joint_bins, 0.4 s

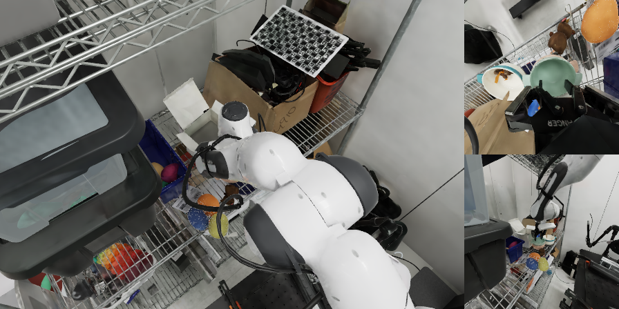R joints 8 45 -17 -101 18 153 4, 684 -108 89, 14 -8 -99, 39 92 -1, 60. Camera 181 236 1098, 44 -30 -85, -56 -83 1

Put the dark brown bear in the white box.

150 111 117 97 131 137 171 193
